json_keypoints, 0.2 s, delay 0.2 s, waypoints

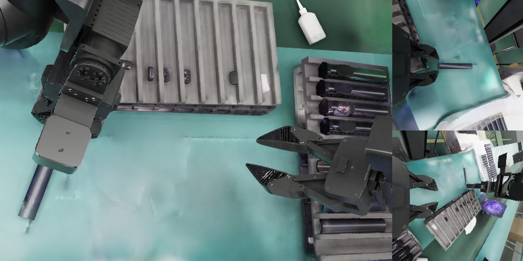R 224 -134 123, 31 55 -78, 87 -49 0, 36. L 279 123 31, -21 8 -98, 36 93 0, 34. Camera 146 199 748, 16 -36 -92, -6 -93 35
{"right": {"points": [186.6, -199.7, 216.9, 199.4, -120.3, 123.6, 247.8, -147.9, 123.4]}, "left": {"points": [303.8, 113.3, 147.6, 288.9, 147.7, 30.5, 269.3, 97.8, 30.6]}}

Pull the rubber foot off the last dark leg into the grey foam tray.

{"right": {"points": [185.2, -198.7, 216.7, 198.4, -119.6, 123.1, 247.3, -147.6, 123.2]}, "left": {"points": [304.8, 115.8, 131.5, 288.7, 149.4, 14.4, 269.8, 100.1, 14.7]}}
